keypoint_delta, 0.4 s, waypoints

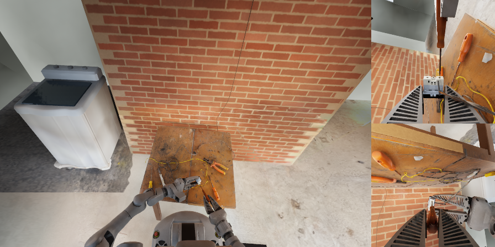R 154 1148 471, -37 23 90, -93 -7 -36, 23. L 95 1162 597, 83 29 47, -15 94 -31, 39. Camera 1293, 1 71 70, 100 -2 0

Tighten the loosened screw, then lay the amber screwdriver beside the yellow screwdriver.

R500500500491499496509500504 L501499498502490503498510497
